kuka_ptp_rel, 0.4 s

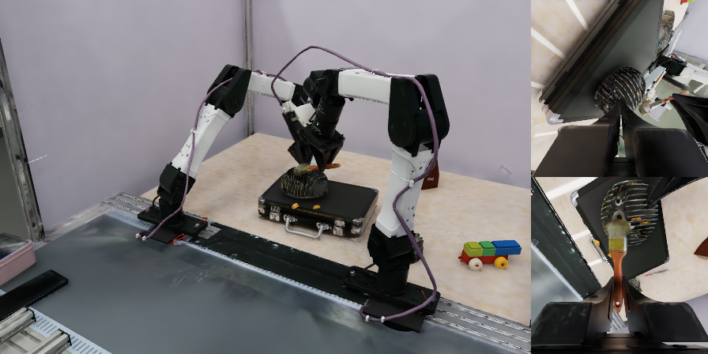R joints 55 84 78 -60 2 -16, 191 -55 196, 26 33 -91, 92 -36 13, 18. L joints -24 130 111 -74 46 3, 318 43 118, -31 -64 -70, -29 -64 71, 0. Camera -836 -459 670, 79 44 -42, 49 -87 0

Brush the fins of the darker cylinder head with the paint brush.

R: PTP_REL {A1 -5.68, A2 3.69, A3 3.91, A4 -1.46, A5 -2.03, A6 -5.25}
R: GRIP(0.0)
L: PTP_REL {A1 0.03, A2 0.05, A3 0.07, A4 -0.05, A5 0.00, A6 0.04}
L: GRIP(0.2)
